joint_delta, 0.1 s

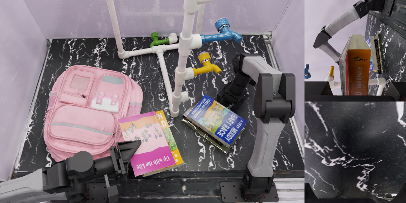R joints -1 124 91 -67 -8 40, 330 -261 14, -18 14 -97, -66 -75 1, 51. L joints -76 12 14 -12 -3 89, 112 85 198, 30 -94 -16, -6 15 -99, 30. Camera -175 17 953, 51 2 -86, 0 -100 -3

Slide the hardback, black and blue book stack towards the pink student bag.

R509475484488496524499 L500500500500500500470
